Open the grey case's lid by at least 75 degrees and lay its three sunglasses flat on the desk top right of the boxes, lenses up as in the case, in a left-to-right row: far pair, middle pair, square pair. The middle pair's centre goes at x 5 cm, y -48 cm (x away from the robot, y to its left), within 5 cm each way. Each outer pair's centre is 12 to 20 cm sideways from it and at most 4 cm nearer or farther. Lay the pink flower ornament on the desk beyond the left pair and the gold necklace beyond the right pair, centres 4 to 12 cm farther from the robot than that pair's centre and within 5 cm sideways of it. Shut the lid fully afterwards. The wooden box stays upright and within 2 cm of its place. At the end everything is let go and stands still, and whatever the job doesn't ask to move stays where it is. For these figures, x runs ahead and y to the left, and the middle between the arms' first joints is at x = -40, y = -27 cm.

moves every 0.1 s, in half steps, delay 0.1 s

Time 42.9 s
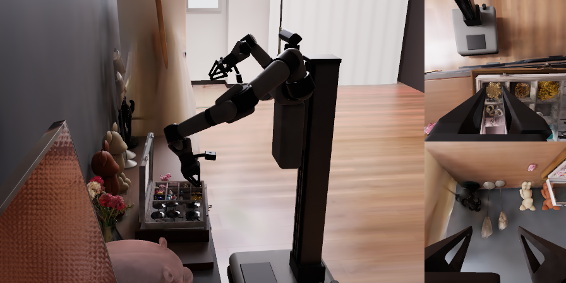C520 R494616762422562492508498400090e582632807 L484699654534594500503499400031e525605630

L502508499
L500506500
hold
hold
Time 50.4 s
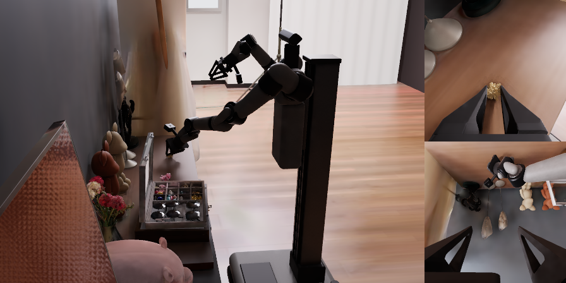C520 R494616762422562492508498400090e582632807 L445710766450575544573508568025e520636689

hold
L501504497
L501506496
L501502497
hold
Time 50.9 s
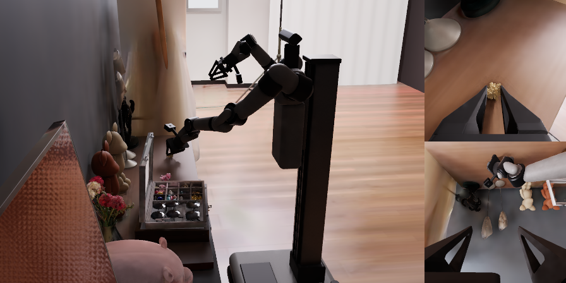C520 R494616762422562492508498400090e582632807 L445710766451575545573507568025e521637689

hold
hold
hold
L499502498500500500531
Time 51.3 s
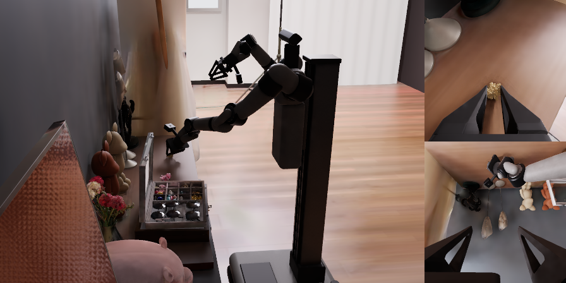C520 R494616762422562492508498400090e582632807 L445710766451575545573507568025e521637689

L499502498500500500531
L500500500500500500520
L500492506
L499492509
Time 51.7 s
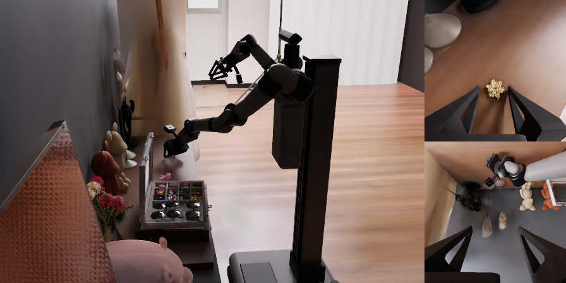C520 R494616762422562492508498400090e582632807 L446711764452576544573507569054e521637688

L497494505
L497494505
L509484495
L517472488
L517468474
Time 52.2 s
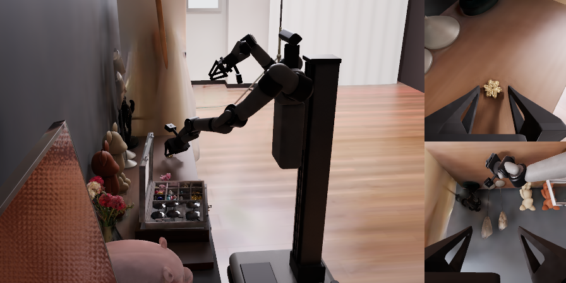C520 R494616762422562492508498400090e582632807 L447709766452575546573505568054e521638686

L512476460
L512460441493502498500
L510436427491506497500e501514420
L500428410491508499500e501508413
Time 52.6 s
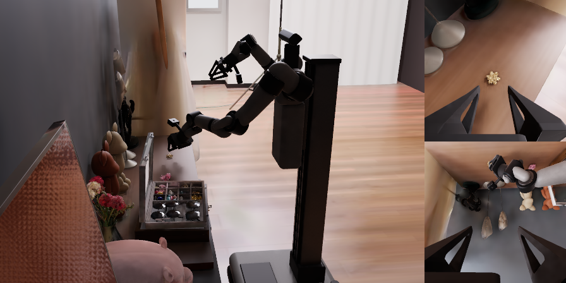C520 R494616762422562492508498400090e582632807 L452700759454576546575505566054e521641674

L499438401493508498500
L505474399490508495500
L498488404491504497500
L500494416492506496500e511496437
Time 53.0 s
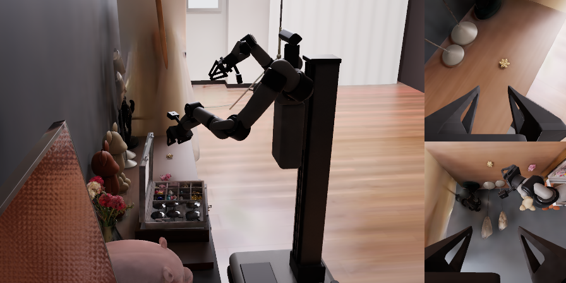C520 R494616762422562492508498400090e582632807 L453689742459579545579507561054e521641658

L498494444495504497500e512504460
L498500442496502499500
L508504434497506497500
L506508416494506496500
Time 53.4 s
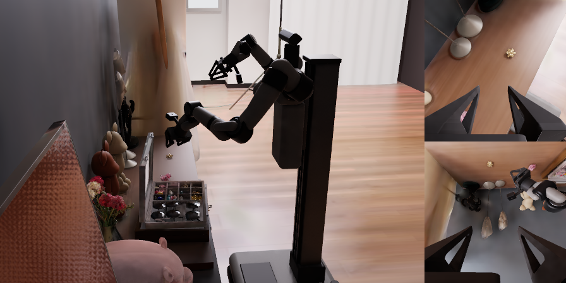C520 R494616762422562492508498400090e582632807 L453687731462581544581507558054e523640648

L498504435493502498500
L500500443496504499500
L506498441497508499500
L503502419495508497500
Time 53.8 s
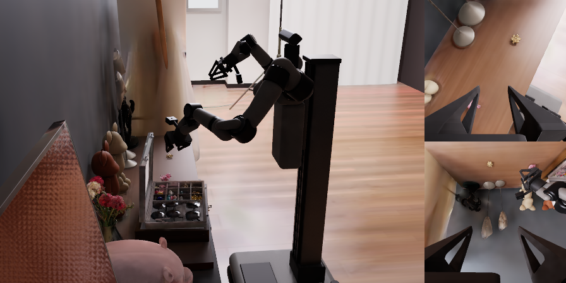C520 R494616762422562492508498400090e582632807 L454687719465583543584507554054e525635638

L500504435493504498500
L501502439494504500500
L506498441496506499500
L503500419495506497500
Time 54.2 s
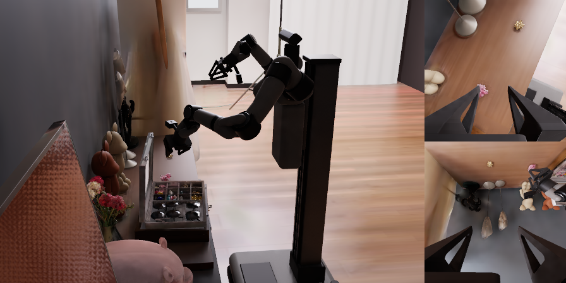C520 R494616762422562492508498400090e582632807 L455688707469585543586507550054e528629630

L498502435496504499500
L500502437494504500500
L505500439495508497500
L504498421493506498500
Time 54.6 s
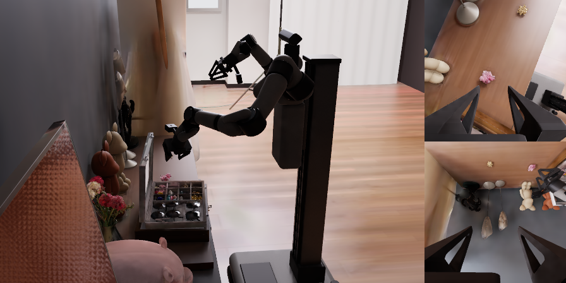C520 R494616762422562492508498400090e582632807 L456688694472587542588506546054e532623622

L498498435494502500500
L503502438496504499500
L505502437497508497500
L504500415493506498500
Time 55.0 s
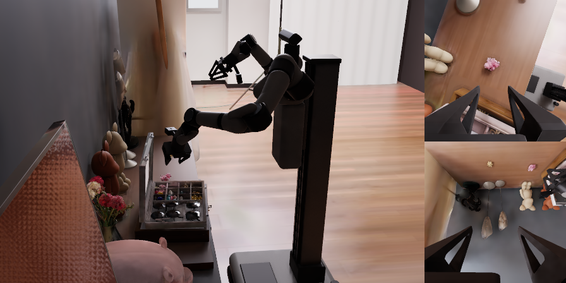C520 R494616762422562492508498400090e582632807 L457688683475588541590506542054e536617617

L500498435494502500500
L503502438495504497500
L504502436495508497500
L502500417493506498500
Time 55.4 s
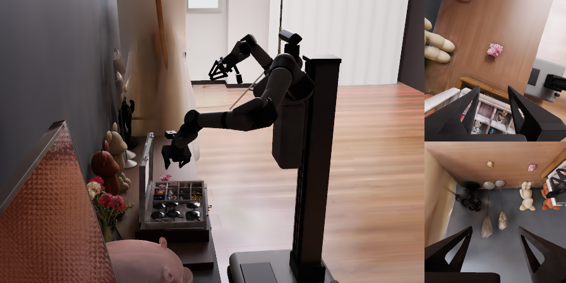C520 R494616762422562492508498400090e582632807 L458688671479589539592505538054e540612613

L501500432494502500500
L504502440495504497500
L504502436495506497500
L505500418495506497500
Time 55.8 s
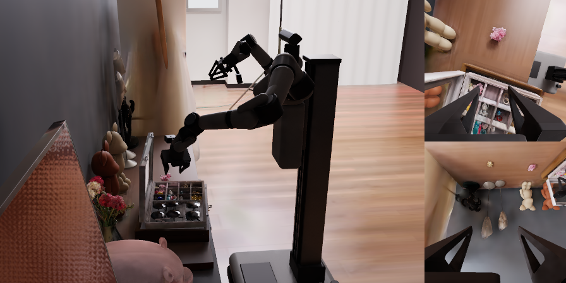C520 R494616762422562492508498400090e582632807 L459688659482591537594505534054e543608610

L504500434495502497500
L503500438495504497500
L500496437496508499500
L501496420494506500500
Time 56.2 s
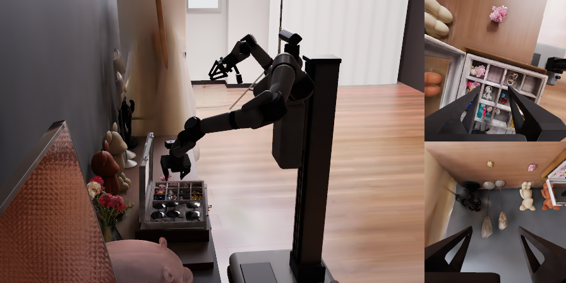C520 R494616762422562492508498400090e582632807 L461689647486592536595503530054e546606608

L499496431494502500500
L501498439496504499500
L502498436496506499500
L504496421495506497500
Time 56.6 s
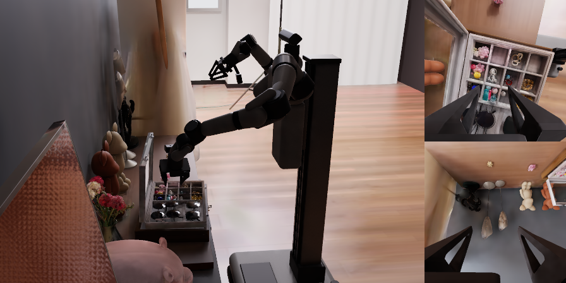C520 R494616762422562492508498400090e582632807 L461689634488593533597504525054e548604607

L506500435495502497500
L504500442495504497500
L505500437495508497500
L502500423495506497500e504512494
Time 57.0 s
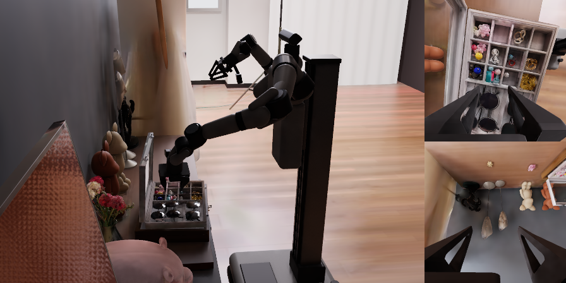C520 R494616762422562492508498400090e582632807 L462688621491595531598502522054e550603606

L504502442e504512494
L508506453497502499500
L508506460497504497500
L505502458497504497500
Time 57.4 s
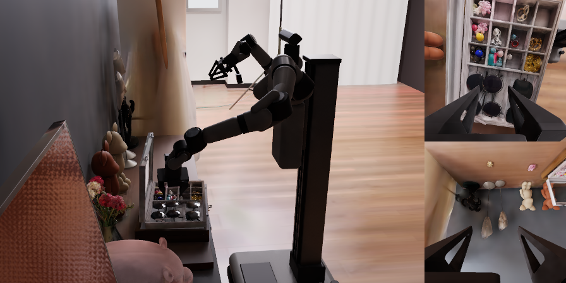C520 R494616762422562492508498400090e582632807 L463689611493596529598501519054e550605606

L500498468
L498498480
L501504483500504500500
L501502485
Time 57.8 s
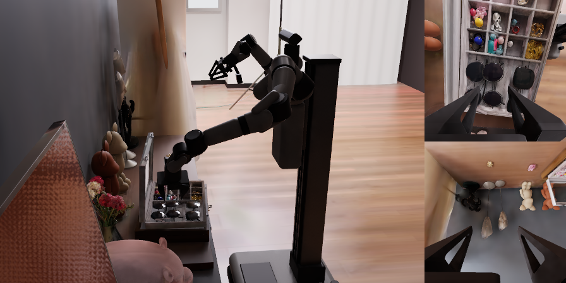C520 R494616762422562492508498400090e582632807 L463688604494596528599501517054e549606606

L498500488
L499500490498502501500
L499500490
L501500489
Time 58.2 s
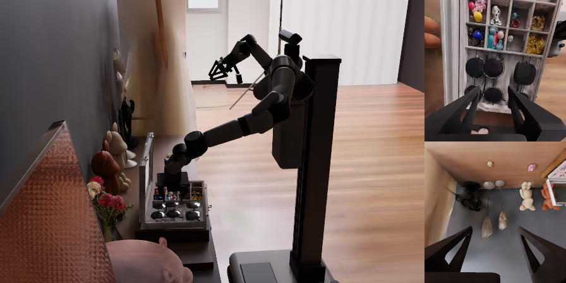C520 R494616762422562492508498400090e582632807 L464688602495596527599501516054e549606606

L500500487
L499500492
hold
hold
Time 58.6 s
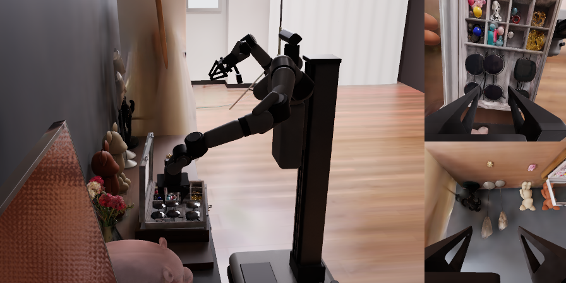C520 R494616762422562492508498400090e582632807 L464688600495596527599501516054e549607606

hold
hold
hold
L500504500499500498495
L499508503499500498495
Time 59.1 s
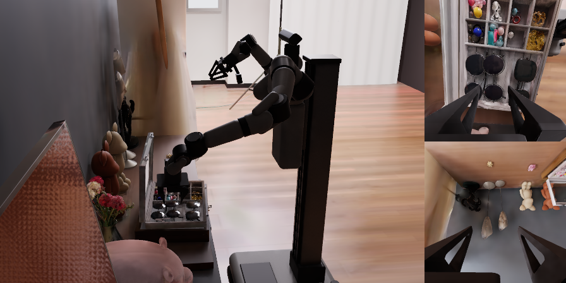C520 R494616762422562492508498400090e582632807 L464688600495596527599501516054e549607606

L499510503500500500492
L498508501500500500495
L499508498
L496508501
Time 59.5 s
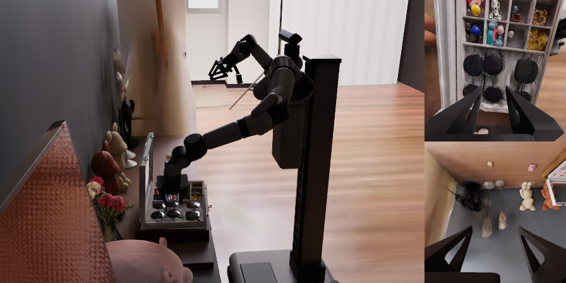C520 R494616762422562492508498400090e582632807 L464690600496596527599500515046e548608606

L497510503
L498508501
L498508501
L496508501
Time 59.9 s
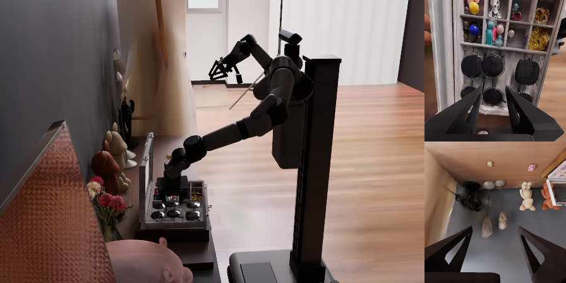C520 R494616762422562492508498400090e582632807 L464692601497596527599499515046e548609607

L495510504
L496508501
L496508501
L496508499
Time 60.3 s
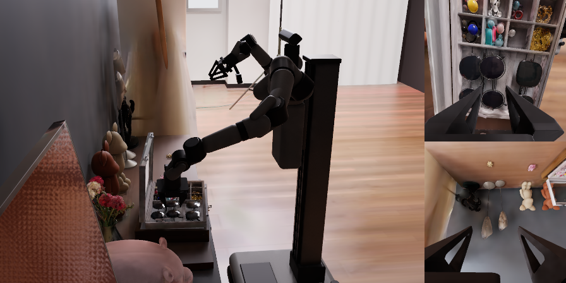C520 R494616762422562492508498400090e582632807 L464694601497596527599499515046e547610607

L496510501
L497508503
L497508503
L496508501
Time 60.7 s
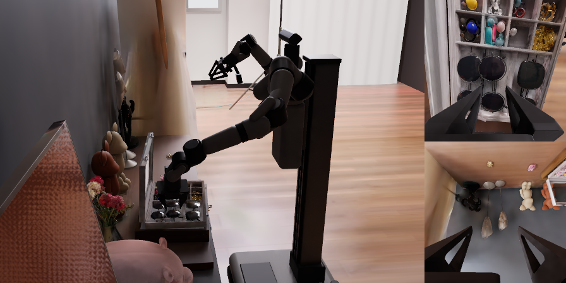C520 R494616762422562492508498400090e582632807 L464695601497596527599499515046e547611607

L497510503
L496508501
L496508501
L496508501
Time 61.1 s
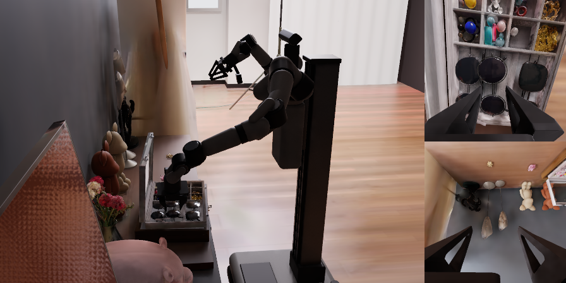C520 R494616762422562492508498400090e582632807 L464697602497596527599499515046e546612607

L497510503
L497508503
L496504501
hold
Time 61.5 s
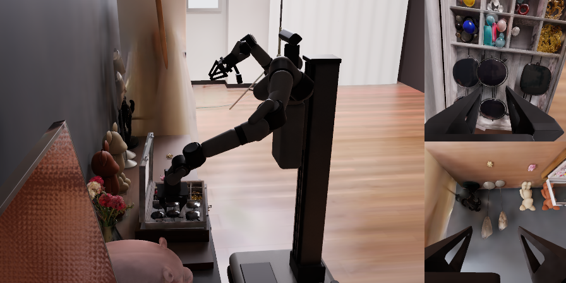C520 R494616762422562492508498400090e582632807 L464699603497596527599499515046e546613608

L496498499
L496498499
L496498499
hold
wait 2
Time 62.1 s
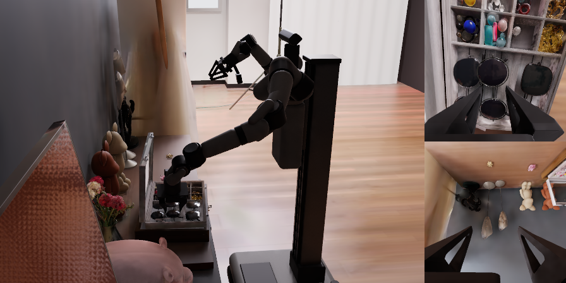C520 R494616762422562492508498400090e582632807 L463699602496596527599500515046e546613608

L500500500500502500495
L500500500500502500495
L500500500500500500492
L502500499500500500492
L502500499500500500492
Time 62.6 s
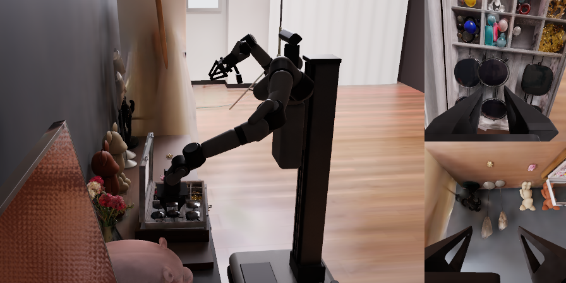C520 R494616762422562492508498400090e582632807 L463699602496596527599500515038e546613608

L502500499500500500492
L500500500500500500495
L500500500500500500495
L502500499500500500506
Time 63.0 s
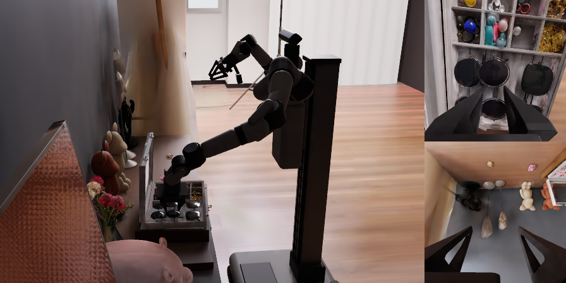C520 R494616762422562492508498400090e582632807 L463699602496596527599500515037e546613608

hold
hold
hold
L501476497
L502452499
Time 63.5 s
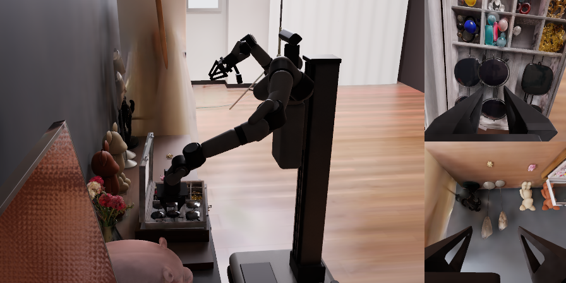C520 R494616762422562492508498400090e582632807 L463698602496596527599500515037e546612608

L502438506
L502436514
L505462541
L504486564
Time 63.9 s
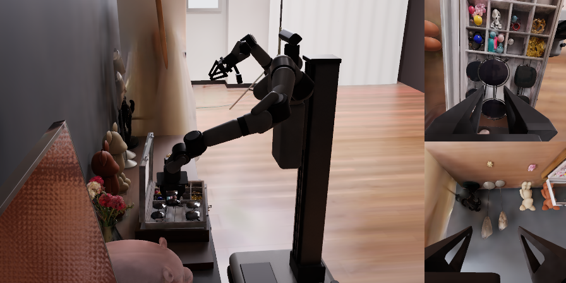C520 R494616762422562492508498400090e582632807 L463688605495596526599501515037e549606606

L502498577
L501498554
L498496551
L498498559
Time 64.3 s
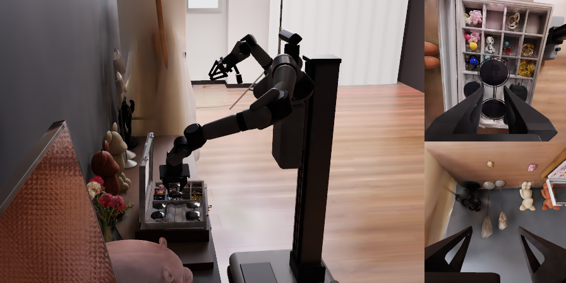C520 R494616762422562492508498400090e582632807 L464687617496596526599500515037e550604606

L499500582
L498502564
L496500558
L498500566
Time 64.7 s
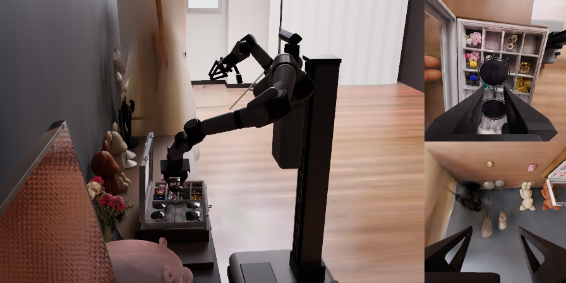C520 R494616762422562492508498400090e582632807 L464687629496596526599500515037e549603607

L501502580
L499500568
L497498562
L498500566500498500500
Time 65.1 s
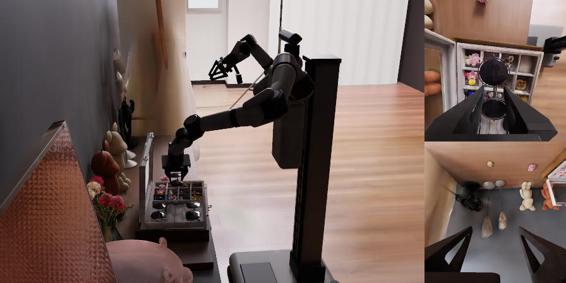C520 R494616762422562492508498400090e582632807 L464688641495596526599501515038e546604608

L499502580
L500500570
L499500561
L500500565
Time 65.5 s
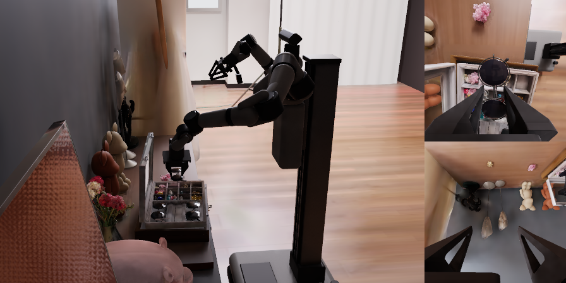C520 R494616762422562492508498400090e582632807 L463688653495596526599501516038e543606611

L502502583
L502500571
L500500563
L500502565
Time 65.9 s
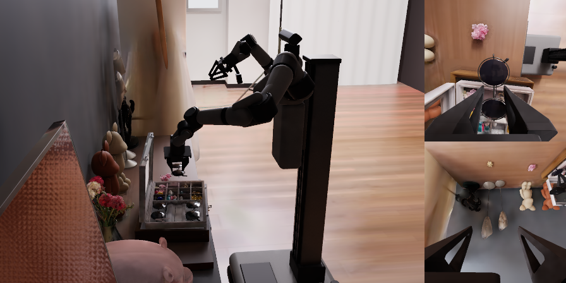C520 R494616762422562492508498400090e582632807 L463688665495596526599501516038e538609614

L502502583
L503500568
L502500565
L501502567
